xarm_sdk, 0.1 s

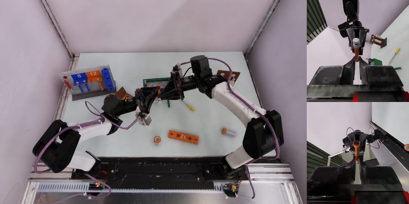R 239 -3 304, -11 96 -24, -24 -26 -93, 10. L 273 10 292, 21 -95 21, -25 -26 -93, 10. Camera -179 16 960, 51 2 -86, 1 -100 -1
right.set_servo_cartesian([239.3, -2.7, 303.9, -104.3, 15.4, 2.9])
right.set_gripper_position(101)
left.set_servo_cartesian([272.6, 10.1, 291.5, -77.5, -17.0, -171.1])
left.set_gripper_position(102)

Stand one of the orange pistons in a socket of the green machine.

right.set_servo_cartesian([240.3, -2.8, 303.0, -104.3, 15.3, 2.9])
right.set_gripper_position(0)
left.set_servo_cartesian([272.4, 10.0, 292.3, -77.5, -17.0, -170.7])
left.set_gripper_position(247)
